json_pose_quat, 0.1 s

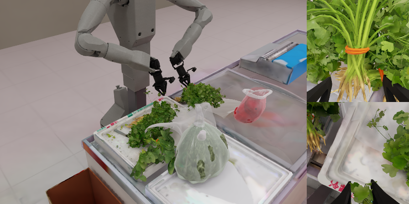R 471 -136 116, 31 18 -93, 45 -89 -2, 27. L 475 105 81, 58 10 -80, 52 -81 28, 68. Base. Camera 1555 -1198 1082, -62 55 -56, 67 75 0
{"right": {"position": [0.471, -0.136, 0.116], "rotation": [0.050, -0.957, -0.227, -0.174], "gripper": 0.027}, "left": {"position": [0.475, 0.105, 0.081], "rotation": [0.048, 0.899, 0.308, 0.309], "gripper": 0.068}, "base": [0.000, 0.000, 0.000]}

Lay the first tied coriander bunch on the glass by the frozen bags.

{"right": {"position": [0.484, -0.158, 0.138], "rotation": [0.071, -0.936, -0.267, -0.220], "gripper": 0.025}, "left": {"position": [0.491, 0.103, 0.072], "rotation": [0.053, 0.894, 0.315, 0.314]}}
